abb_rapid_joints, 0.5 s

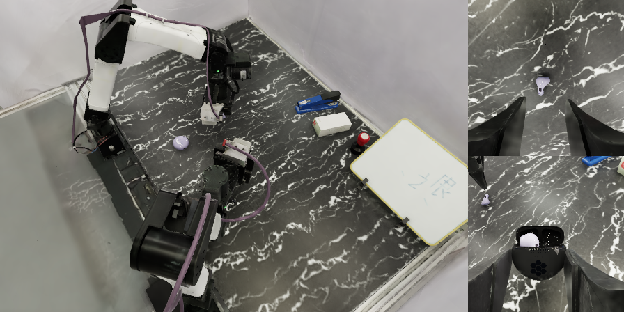R joints 42 88 14 69 8 5, 290 -67 114, 82 57 -8, 56 -82 -7, 50. L joints -27 117 93 -68 9 103, 348 132 66, -10 -13 -99, -76 64 -1, 37. Camera 13 -445 831, 30 45 -84, 83 -56 0
T_ROB_R: MoveAbsJ [42.2,88.1,13.6,69.5,8.1,4.8], vmax, fine, tool0;
T_ROB_R: g_MoveTo 49.7;
T_ROB_L: MoveAbsJ [-26.9,117.0,92.8,-67.8,9.2,103.2], vmax, fine, tool0;
T_ROB_L: g_MoveTo 37.0;

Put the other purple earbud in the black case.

T_ROB_R: MoveAbsJ [43.0,87.1,11.9,69.7,8.7,4.3], vmax, fine, tool0;
T_ROB_R: g_MoveTo 6.6;
T_ROB_L: MoveAbsJ [-26.0,119.5,91.2,-64.1,8.4,105.2], vmax, fine, tool0;
T_ROB_L: g_MoveTo 37.3;
